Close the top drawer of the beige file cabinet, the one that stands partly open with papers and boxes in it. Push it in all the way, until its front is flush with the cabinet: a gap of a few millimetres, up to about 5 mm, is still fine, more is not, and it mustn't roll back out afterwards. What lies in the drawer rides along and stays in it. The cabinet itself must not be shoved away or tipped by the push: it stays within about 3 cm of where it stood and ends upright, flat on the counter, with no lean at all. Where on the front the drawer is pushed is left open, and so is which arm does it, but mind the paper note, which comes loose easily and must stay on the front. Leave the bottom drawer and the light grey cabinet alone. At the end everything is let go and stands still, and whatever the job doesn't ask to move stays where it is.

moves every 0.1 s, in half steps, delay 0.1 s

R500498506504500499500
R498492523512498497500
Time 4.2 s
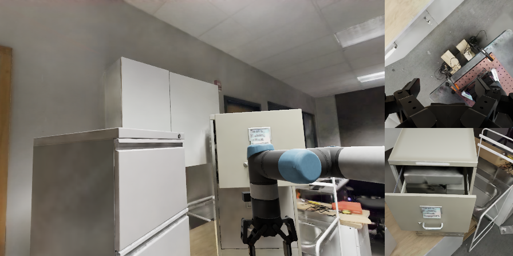C494 R549577384500600496600500500085

R497480550523498494500
R494466580539496490500
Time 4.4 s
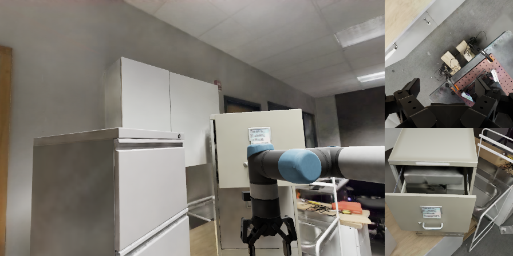C494 R549577385501600498600499500085

R489446608553496488500
R481422631567496486500
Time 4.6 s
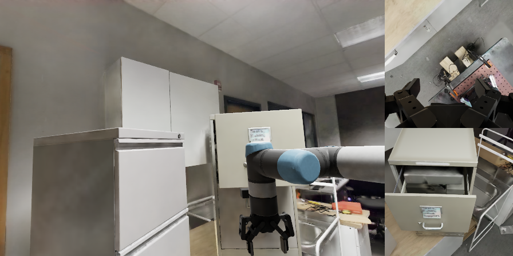C494 R548575389502600505600498501085

R474398645579498487500
R467374647586502490500
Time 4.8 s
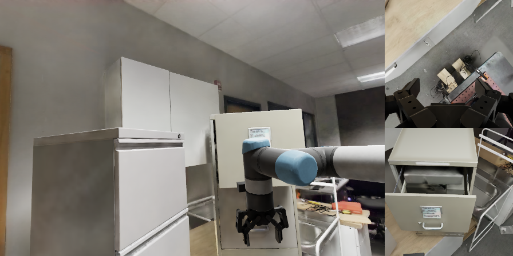C494 R547571397505598518600495501085

R461354643592506494500
R458338629591510499500
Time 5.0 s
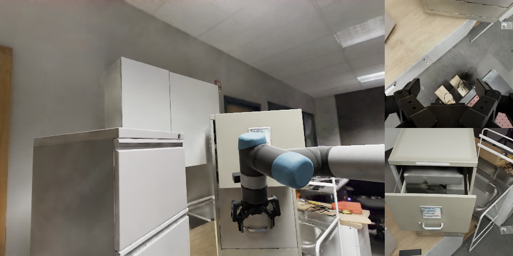C494 R546564406508593535600492500085

R458332608588512504500
R461334587583514507500
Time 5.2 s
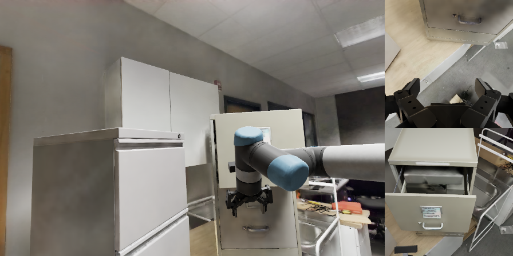C494 R543555415509585552600491497085

R467348565573514510500
R474372544561512511500
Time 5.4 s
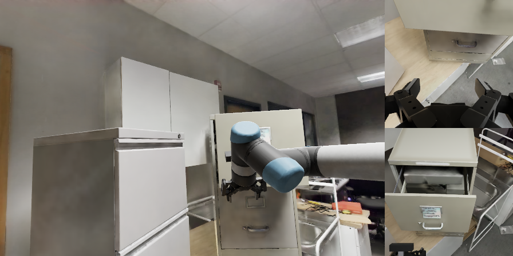C494 R540542422510571569600494492085

R482404527544510509500
R490438515529506507500
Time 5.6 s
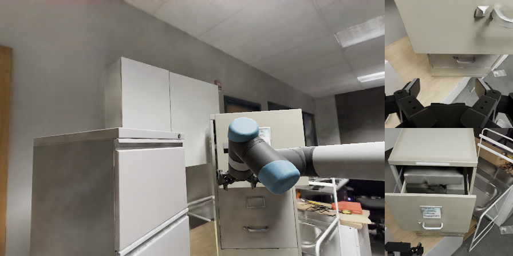C494 R539534424510563577599498489085

R494466508516504504500
R497484503507502502500
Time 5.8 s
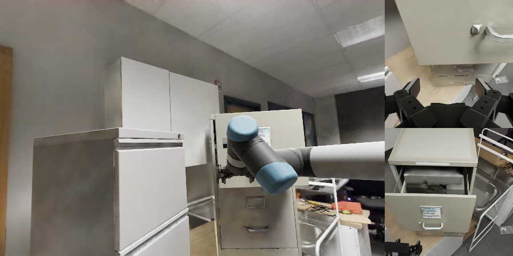C494 R539532425510559580599499488085

R496494501
hold
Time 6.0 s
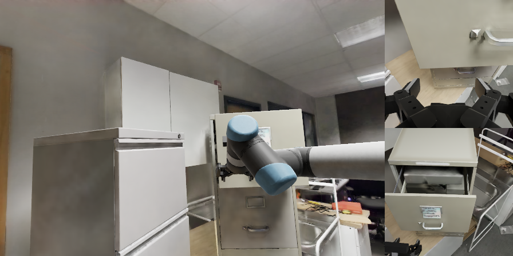C494 R538530425510558581599500487085

hold
hold
